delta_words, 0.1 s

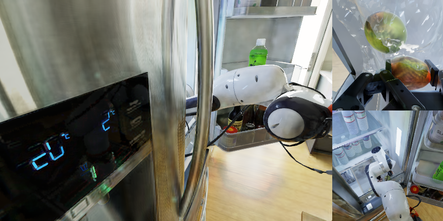R 41 519 790, 22 96 18, -77 5 64, 51. Camera 581, -1 42 91, 100 3 0

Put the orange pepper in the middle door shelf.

R left 13 up 65 near 15 tipaway 1 ccw 2 tipleft 1 close 40
